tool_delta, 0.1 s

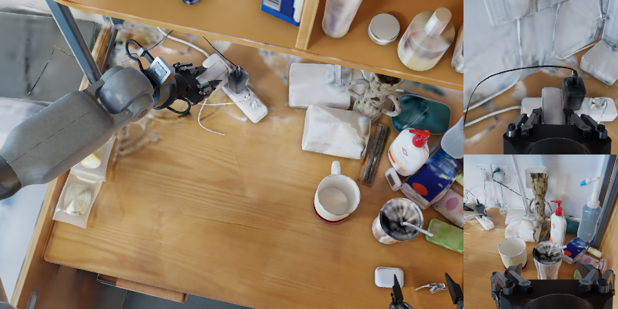R 329 1109 99, -2 58 82, 100 -1 2, 89. L -38 1263 542, 54 70 46, 65 -1 -76, 32. Camera 1332, 0 96 28, 100 0 0

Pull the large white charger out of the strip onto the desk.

L475498474499499502468
